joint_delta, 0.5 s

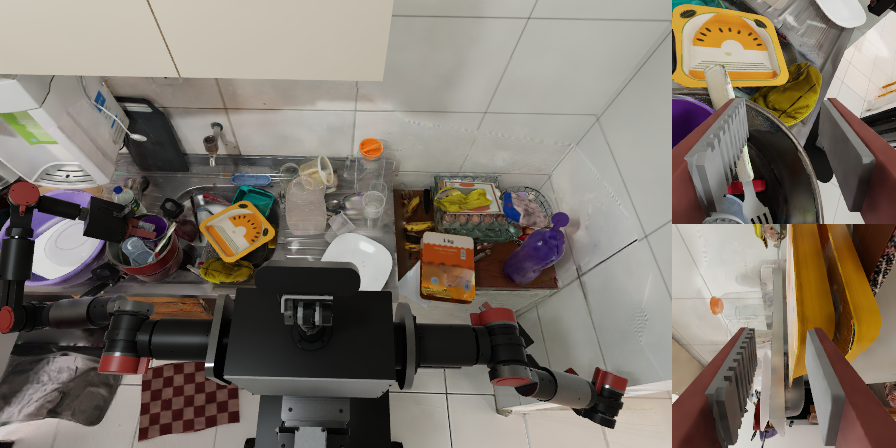R joints 83 -31 -143 -49 35 -81 114, 212 -526 87, 85 52 -1, -1 1 -100, 24. L joints -94 -21 73 -96 -119 101 37, 339 494 339, 7 -75 -66, -80 -44 41, 35. Camera -166 -41 1321, 48 0 -88, 2 -100 1

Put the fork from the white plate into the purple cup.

done
